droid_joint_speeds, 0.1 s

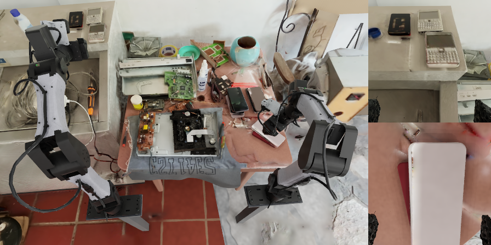R joints -17 84 57 -57 -12 -54, 262 -353 84, 16 17 -97, 61 -79 -4, 88. L joints 14 95 101 -28 13 5, 494 394 381, 93 -1 -36, 0 -100 1, 80. Camera -189 33 895, 53 -2 -85, -7 -100 -2

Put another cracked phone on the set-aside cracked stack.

[-0.07, 0.11, -0.30, 0.38, -0.04, -0.10, 0.06, 0.00, 0.00, 0.00, 0.00, 0.00, 0.00, 0.14]
